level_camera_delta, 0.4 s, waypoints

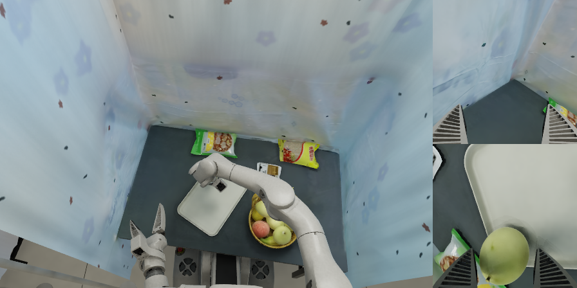R 7 1319 582, 13 89 44, -72 39 -57, 90. L -251 1138 320, -27 37 89, 85 -34 40, 119. Camera 1374, 1 87 48, 100 -1 0

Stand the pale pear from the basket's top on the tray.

R533449477490509505501 L500500500500500500499
